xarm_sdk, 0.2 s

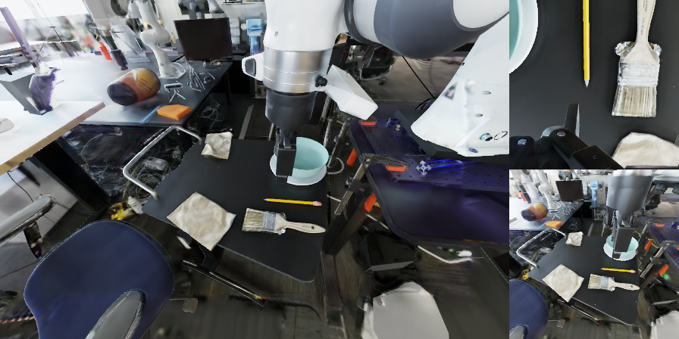R 417 189 173, 0 1 -100, -1 100 1, 78. Camera 430 471 437, 11 -71 -70, -99 -14 -2
arm.set_servo_cartesian([416.5, 189.5, 173.2, 179.5, 0.3, -179.2])
arm.set_gripper_position(754)

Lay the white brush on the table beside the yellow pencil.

arm.set_servo_cartesian([415.9, 189.4, 173.7, 180.0, 0.0, -179.2])
arm.set_gripper_position(751)
